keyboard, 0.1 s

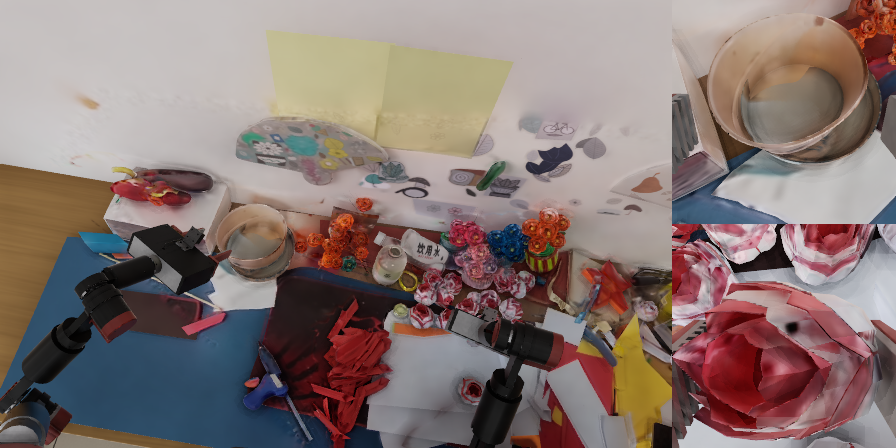R 314 1129 323, 13 95 27, 91 -1 -42, 51. L -240 1039 486, 48 67 57, 77 -1 -63, 70. Camera 1258, 1 89 46, 100 -2 0

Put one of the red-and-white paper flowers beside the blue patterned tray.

R> d1 f2 s1 x1
